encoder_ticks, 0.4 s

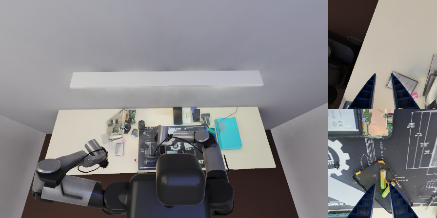R joints -76 -19 92 -76 120 -65 -3, 368 15 39, 17 -1 -99, 3 100 -1, 24. L joints -82 100 -119 -125 -109 -49 106, 197 417 126, -7 15 -99, 90 44 0, 26. Camera 61 28 1272, 42 -2 -91, -1 -100 2
1186,1827,3091,1178,3413,1313,2013,24,1110,3185,690,630,812,1494,3251,26

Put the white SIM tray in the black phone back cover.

1183,1827,3089,1180,3410,1312,2008,26,1110,3185,690,630,812,1494,3251,26
